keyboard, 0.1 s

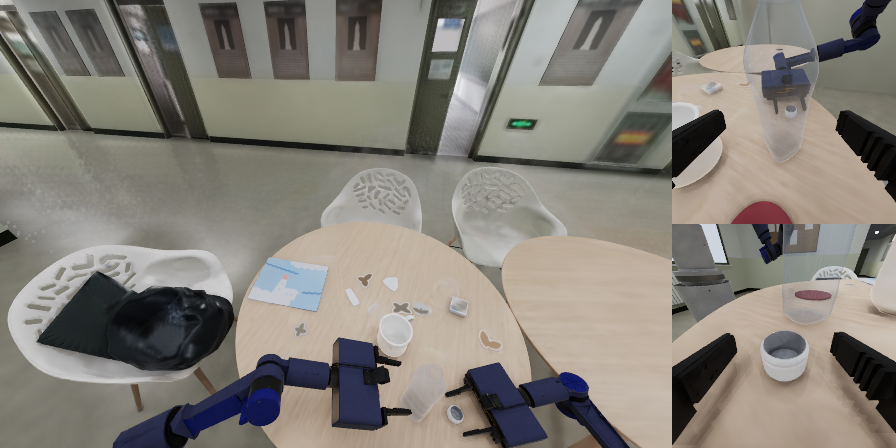R 298 704 161, -97 20 -14, -15 0 99, 70. L 137 585 179, 94 33 0, 0 0 -100, 82. Base. Camera 725, 0 61 79, 100 0 0

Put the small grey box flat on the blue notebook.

R> r4 L> a1
